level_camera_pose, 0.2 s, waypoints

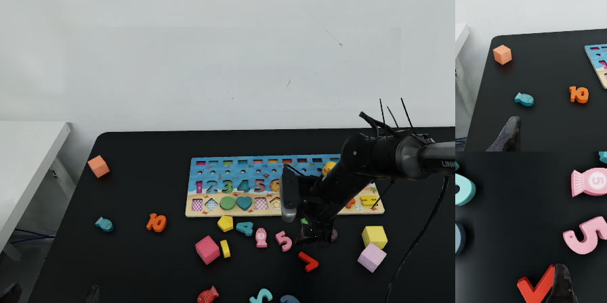R 113 575 325, -33 94 1, 5 1 100, 49. L -249 431 151, 4 33 94, 100 4 -6, 100. Camera 642, -4 73 68, 100 5 0
R528644331467594501505501600049 L438608288504533594600504494100

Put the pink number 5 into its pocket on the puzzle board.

R527648332467594501505500600050
